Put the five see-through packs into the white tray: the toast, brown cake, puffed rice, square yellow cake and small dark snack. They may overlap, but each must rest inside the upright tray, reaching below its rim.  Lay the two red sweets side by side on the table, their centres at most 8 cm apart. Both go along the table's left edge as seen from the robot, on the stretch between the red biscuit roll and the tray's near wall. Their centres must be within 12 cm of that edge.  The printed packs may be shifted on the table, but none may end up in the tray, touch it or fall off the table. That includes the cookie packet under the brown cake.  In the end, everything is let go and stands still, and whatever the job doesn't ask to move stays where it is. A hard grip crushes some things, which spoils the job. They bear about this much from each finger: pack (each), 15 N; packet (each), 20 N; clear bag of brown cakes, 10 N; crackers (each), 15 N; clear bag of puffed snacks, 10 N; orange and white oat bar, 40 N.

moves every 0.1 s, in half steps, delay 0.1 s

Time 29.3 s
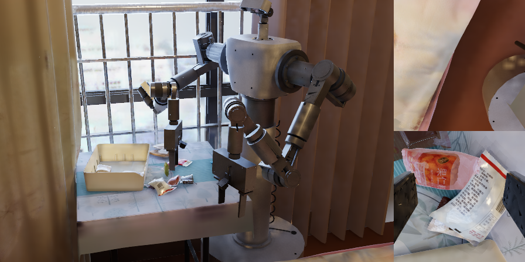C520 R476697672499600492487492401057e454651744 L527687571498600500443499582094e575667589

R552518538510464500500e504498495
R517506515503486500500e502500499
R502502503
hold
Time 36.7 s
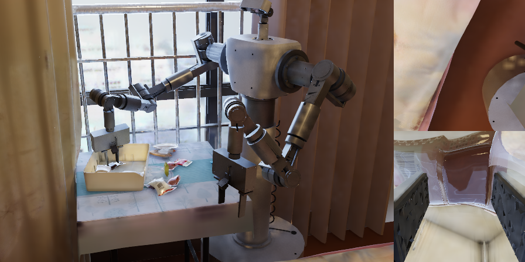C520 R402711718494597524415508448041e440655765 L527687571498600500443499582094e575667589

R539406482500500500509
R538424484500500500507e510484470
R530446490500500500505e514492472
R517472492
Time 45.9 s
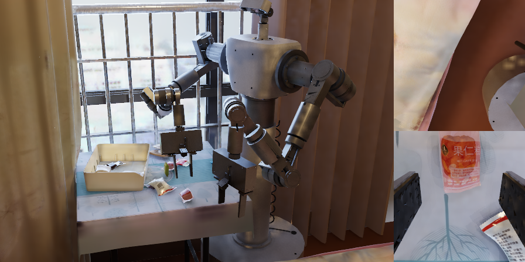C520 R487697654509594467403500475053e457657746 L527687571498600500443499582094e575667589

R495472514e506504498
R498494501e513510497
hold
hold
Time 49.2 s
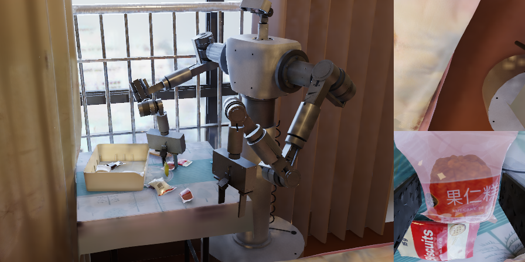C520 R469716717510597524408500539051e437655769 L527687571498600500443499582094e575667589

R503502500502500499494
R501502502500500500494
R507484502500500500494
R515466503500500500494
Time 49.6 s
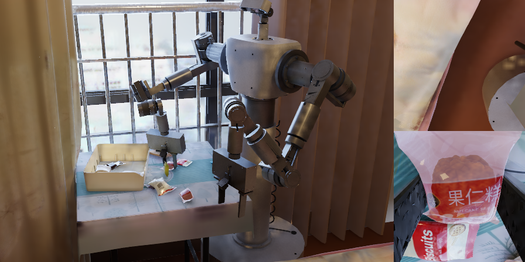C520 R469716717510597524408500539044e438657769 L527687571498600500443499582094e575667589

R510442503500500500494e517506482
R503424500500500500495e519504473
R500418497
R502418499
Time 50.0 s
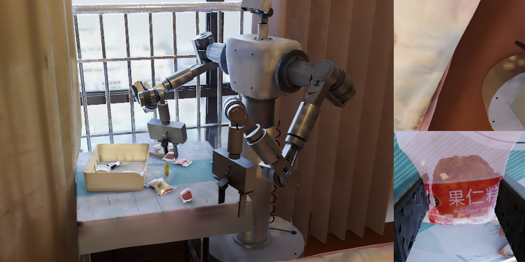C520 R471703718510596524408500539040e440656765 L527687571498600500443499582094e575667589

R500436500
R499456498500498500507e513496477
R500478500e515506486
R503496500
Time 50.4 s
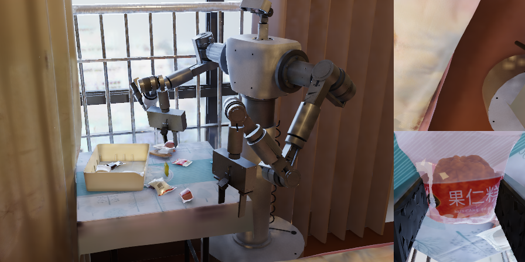C520 R470691718510597524408500539040e440652760 L527687571498600500443499582094e575667589

hold
hold
R504504492e503502498
R514512472495494496500e507502492
R527520447485488494500e509502488
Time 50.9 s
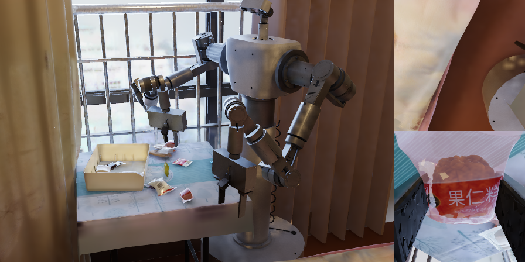C520 R472691716510597523407501538040e441652759 L527687571498600500443499582094e575667589

R540528424478484491500e511500484
R550534404474478489500e516500478
R556536389470474490500e519500473
R562536380467472493500e523498470
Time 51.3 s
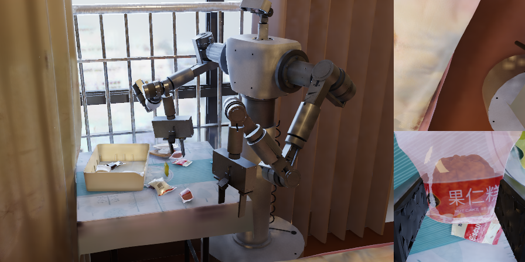C520 R481697698515599508403513523040e444653756 L527687571498600500443499582094e575667589

R563532379465470494500e523498470
R564526376464470495500e525498471
R560520381465472497500e524498472
R556516392467474500500e522498473
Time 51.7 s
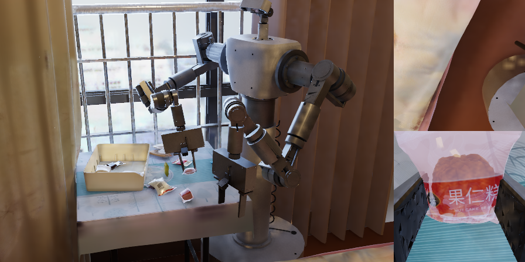C520 R494704672520597486402520496040e449652750 L527687571498600500443499582094e575667589

R548512408471478502500e519498478
R539506425474482502500e515498483
R529502445481486502500e512500489
R516502468488492501500e508500491
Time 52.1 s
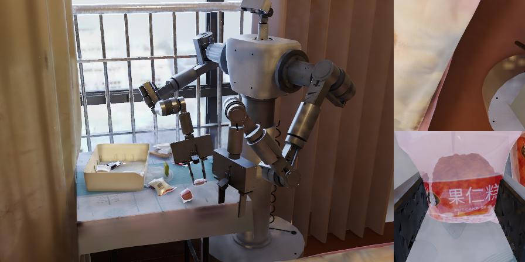C520 R503706653523592469404516477040e452652745 L527687571498600500443499582094e575667589

R506500488e503500498
R502500499
hold
hold
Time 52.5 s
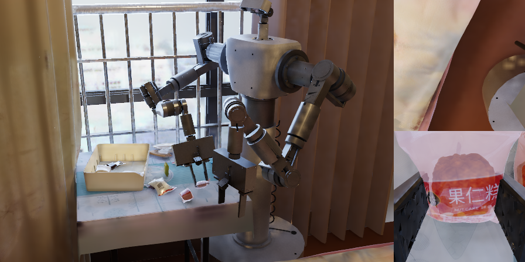C520 R505706650523591466405514474040e453652745 L527687571498600500443499582094e575667589

hold
R500514500
R500526500
R500530500e530540507
R500530500e540548510
R501520502502500499514
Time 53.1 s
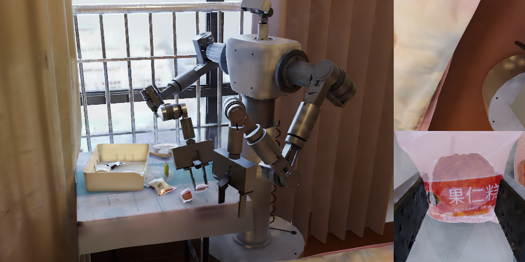C520 R504711650522591466405513473040e456656746 L527687571498600500443499582094e575667589

R503506500502500499509
hold
hold
hold
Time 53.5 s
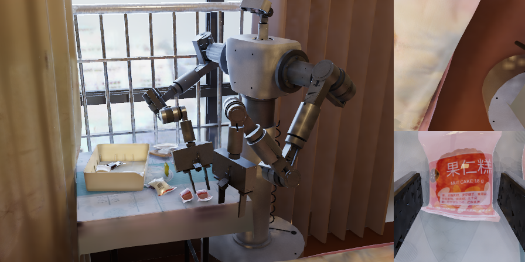C520 R505713650523591467405514473050e458659747 L527687571498600500443499582094e575667589

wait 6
R494474512
R490450523
R488434547505484504525e493492500
R485428569514470505525e494484492
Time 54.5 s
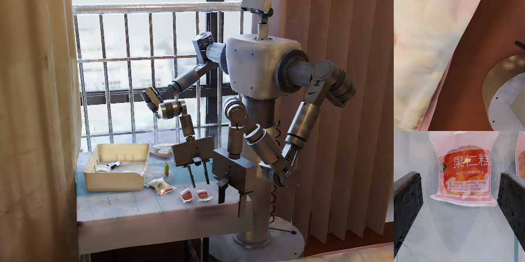C520 R504708652523591467405514473050e456658747 L527687571498600500443499582094e575667589

R484446588517466502528
R480462596517464502519
R474476598522462503505e491492502
R474488598528458501500e507498492
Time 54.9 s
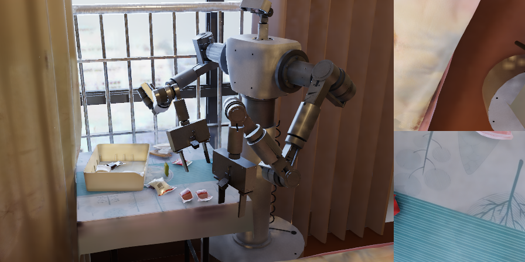C520 R501695670527595484414516452094e452653747 L527687571498600500443499582094e575667589

R472498605530458500500
R470500606527458499500
R470498609526460501500
R468498610526460501500e504518512
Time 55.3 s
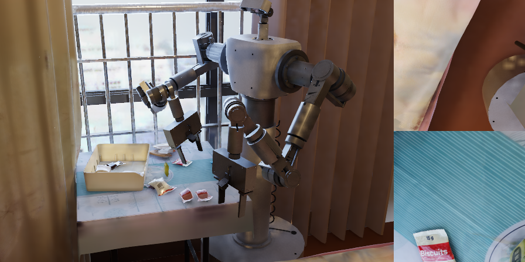C520 R494694696527595516436530429094e451652748 L527687571498600500443499582094e575667589

R468500610527458499500e510524513
R469502611528460501500
R467502611527460502500
R467502608526458501500
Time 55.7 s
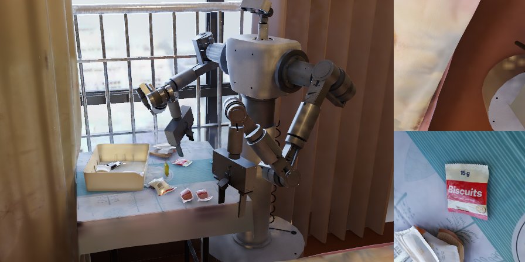C520 R487693720517589542460545420094e450655751 L527687571498600500443499582094e575667589

R468504610527460499500
R468508610528462501500
R470512603524464502500
R472512599522468499500
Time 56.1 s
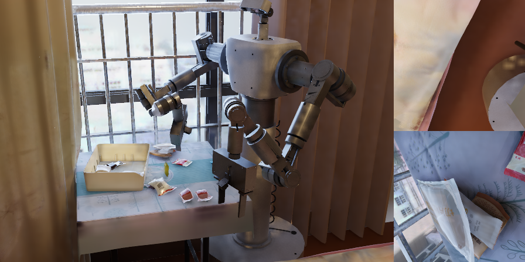C520 R480695743500579562484561422094e447658757 L527687571498600500443499582094e575667589

R478510577517476499500
R484510555513484500500
R490506530506492501500
R498502507
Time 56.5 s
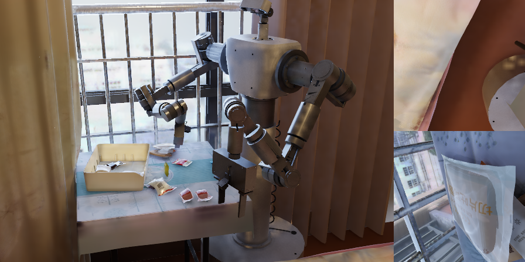C520 R475697758489571570497570428094e444660764 L527687571498600500443499582094e575667589

hold
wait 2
R497508512509496496500
R492518526517494492500
R491526534514496495500
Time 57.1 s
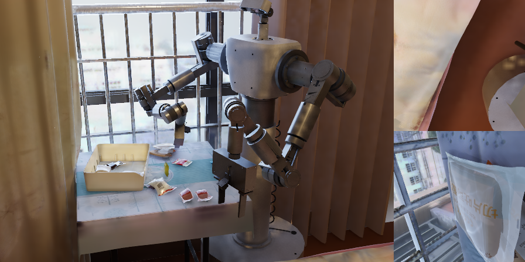C520 R475698761489568572500573431094e444661765 L527687571498600500443499582094e575667589

R494528535509496498500
R494526532
R495524529
R497506522497498502460
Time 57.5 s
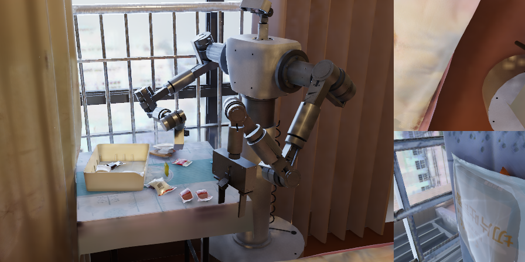C520 R473704767489564576503577436094e444664771 L527687571498600500443499582094e575667589

R497490515495496504460
R495486514494494505460
R498484514494494505460
R497484512496494505463
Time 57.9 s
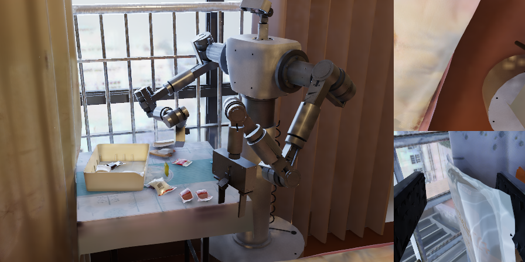C520 R473702771484566573503574433036e442665774 L527687571498600500443499582094e575667589

R495484514495494506479
R495484514494494505494
R495484514494492505500
R499490508
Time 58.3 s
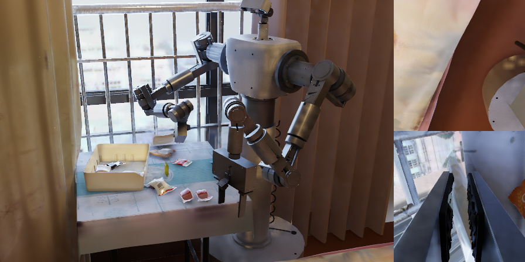C520 R472699774479568570503572431008e440663774 L527687571498600500443499582094e575667589

hold
hold
hold
R499474506496502498500
R498448511492502499500
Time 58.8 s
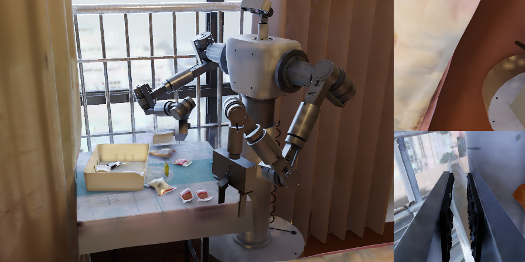C520 R472697775476570568503570429008e439661773 L527687571498600500443499582094e575667589

R504440472472504496500
R511438432454506492500
R517444407446508491500
R520450397444510492500e492456463
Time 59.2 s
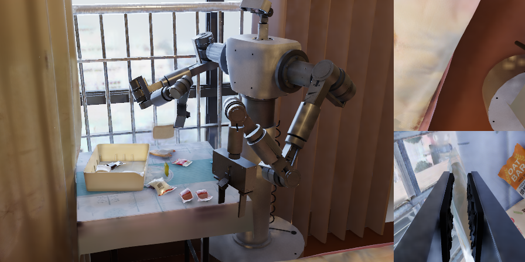C520 R473685767482585550502551414008e436653769 L527687571498600500443499582094e575667589

R520450397444510492500e508474464
R520450394443508491500
R518452395446508491500
R516452395443510491500
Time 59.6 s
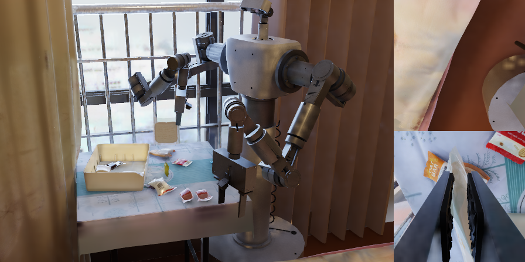C520 R477675747489598516498516401008e436647762 L527687571498600500443499582094e575667589

R497458397446508491500
R479464400452506494500
R450476408478500497500
R429488416500490500500
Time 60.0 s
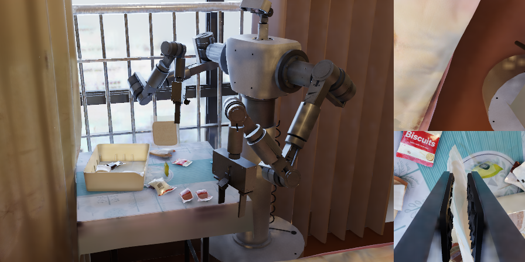C520 R475666722495597476494475403007e434645763 L527687571498600500443499582094e575667589

R417496427504490499500
R409500434503490500500
R406502433504490502500
R409502434504490502500
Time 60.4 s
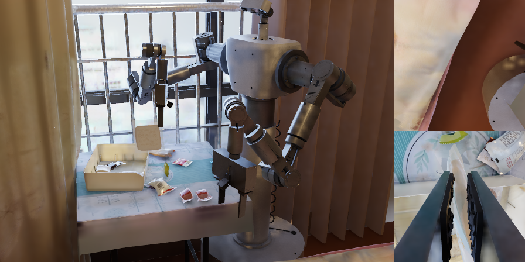C520 R457665706496597477504477403007e433645765 L527687571498600500443499582094e575667589

R407502435504490502500
R410502435504490499500
R407510440504490499500
R406516449504488502500
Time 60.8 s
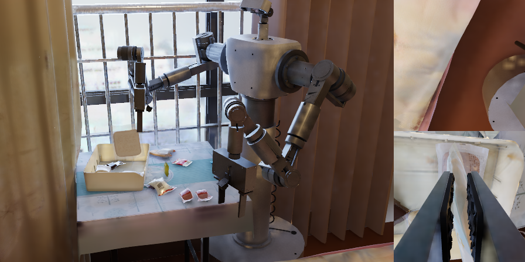C520 R436665692497598480513480403007e437644758 L527687571498600500443499582094e575667589

R424530490526490508500
R448542524545492513500
R470550556554494514500
R485556577558496516500
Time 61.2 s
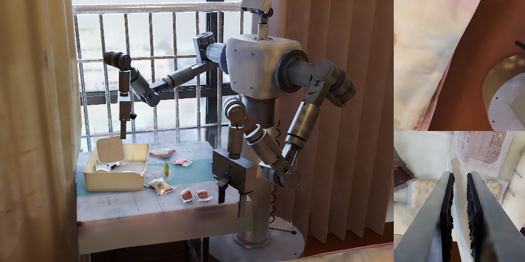C520 R421673692491600502521504402007e446643747 L527687571498600500443499582094e575667589

R490558586556494518500
R488560590556492518500
R490556576549494515500
R494548558540496512500
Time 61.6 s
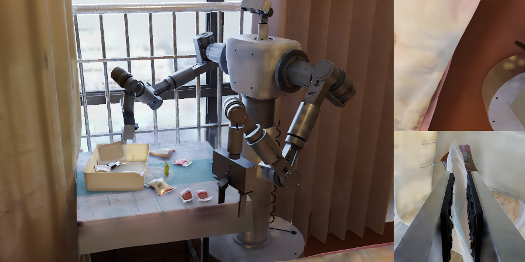C520 R418685710478588542522546414007e449646745 L527687571498600500443499582094e575667589

R497546532527498509500
R500546510516498505500
R501526502508498501500e522512489
R500504500e514506495
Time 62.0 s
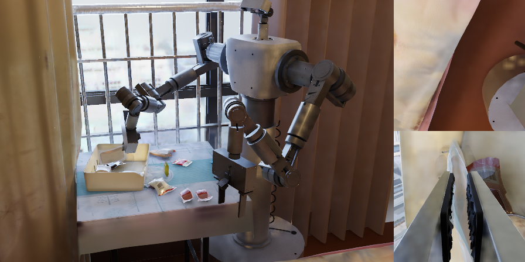C520 R418695717473577557521563425007e453650744 L527687571498600500443499582094e575667589

hold
hold
hold
R500504500498500501540
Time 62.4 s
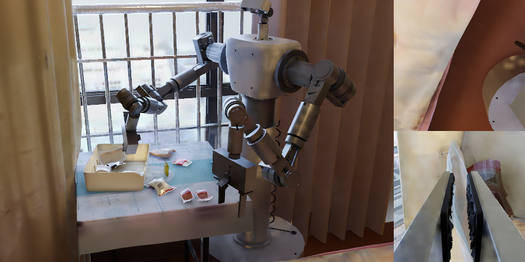C520 R418695717473577558521563426007e454651744 L527687571498600500443499582094e575667589

R501508502498500501540
R501512502500500500540
R500514500500500500540
R499514498500500500534
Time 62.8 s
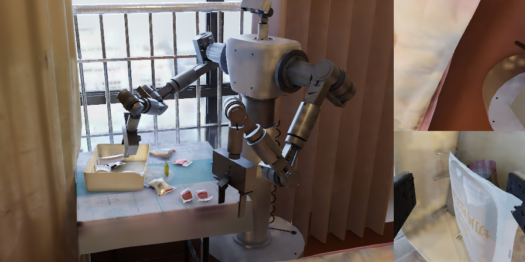C520 R418696716472577557521563425070e455652744 L527687571498600500443499582094e575667589

R500516497500500500513
R502518493
R504518492
R504514492
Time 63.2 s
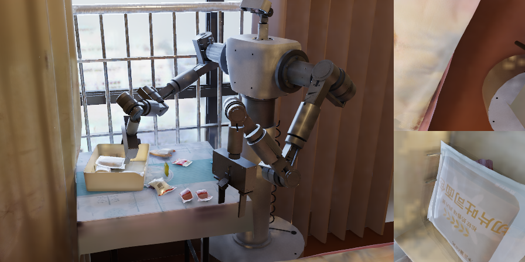C520 R418700716472577557521563425093e456653744 L527687571498600500443499582094e575667589

R504512492
R508500474
R511486459
R508450471497500500500
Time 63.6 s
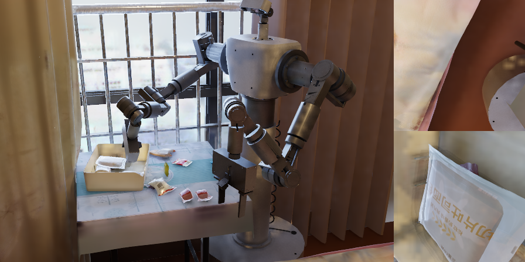C520 R419702712473577558521563425093e458651741 L527687571498600500443499582094e575667589

R504416489494500499500
R499424498
R498442501497500500500
R499470498
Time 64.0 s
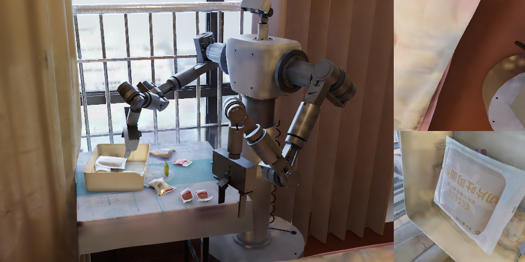C520 R420688709472579555521561424093e457645738 L527687571498600500443499582094e575667589

R500494500
hold
hold
hold
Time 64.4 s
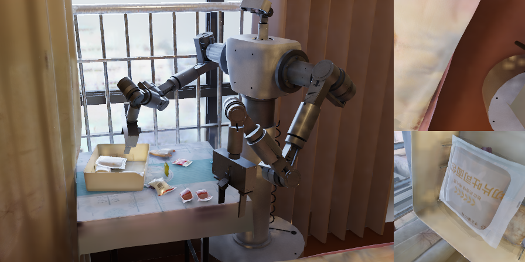C520 R420685709473579555521560423093e457644737 L527687571498600500443499582094e575667589

hold
hold
hold
hold
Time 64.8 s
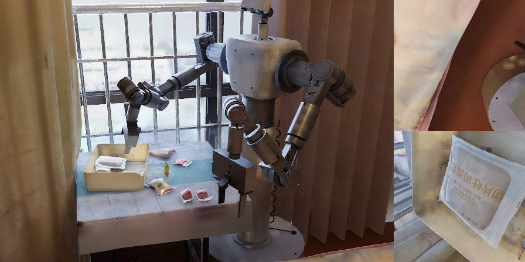C520 R420685709473579555521560423093e457644737 L527687571498600500443499582094e575667589

hold
hold
hold
hold
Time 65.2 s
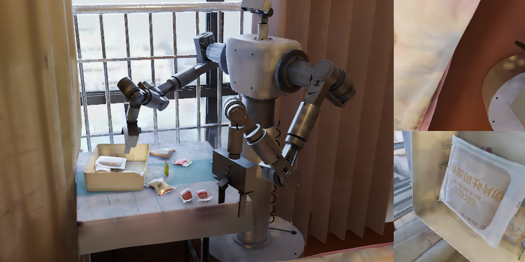C520 R420685709473579555521560423093e457644737 L527687571498600500443499582094e575667589

hold
hold
hold
hold
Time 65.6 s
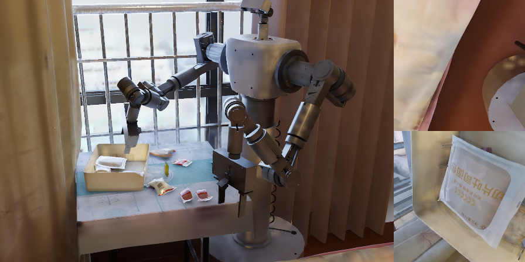C520 R420685709473579555521560423093e457644737 L527687571498600500443499582094e575667589

done
